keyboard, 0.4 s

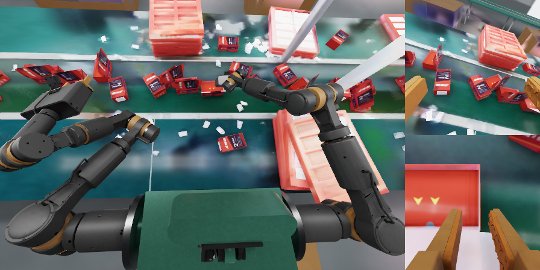R 167 762 567, -6 88 47, 99 1 12, 19. L -379 425 305, -4 38 93, 95 -27 16, 72. Camera 857, 4 95 31, 100 -5 0

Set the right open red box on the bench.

R> d3 f15 w12
